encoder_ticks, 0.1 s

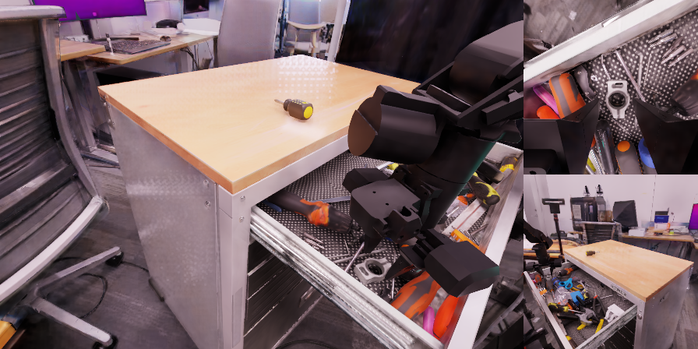R joints 51 112 71 -40 -3 -18, 231 300 -91, 6 14 -99, 93 -36 0, 40. Camera 170 590 200, 60 -57 -57, -66 -75 6
2631,3326,2859,1588,2018,1848,40

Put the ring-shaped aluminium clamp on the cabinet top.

2631,3343,2841,1622,2019,1853,38
